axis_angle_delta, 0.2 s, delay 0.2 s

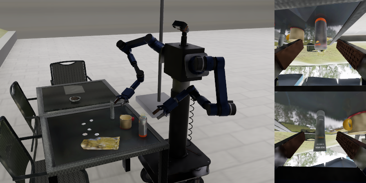R 429 -189 105, 78 42 -47, -47 88 0, 74. L 260 193 140, 83 -4 -56, 4 100 0, 74. Camera 941 1675 922, -32 -88 -34, -94 34 0

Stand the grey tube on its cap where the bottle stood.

right position: -2.0 -1.4 1.5; rotation: -0.70 0.52 -0.50 0.3; gripper: 7.5
left position: 0.0 0.2 -0.2; rotation: -0.15 0.39 0.91 0.4; gripper: 7.5
